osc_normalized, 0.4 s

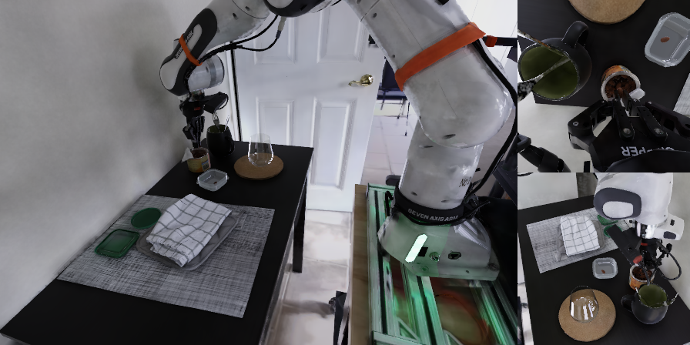R 681 -248 98, 8 1 -100, -9 100 0, 10. Camera 170 510 521, 29 -79 -54, -95 -31 -5

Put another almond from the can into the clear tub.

[0.000, 0.006, -0.001, 0.000, 0.000, 0.000, 0.99]
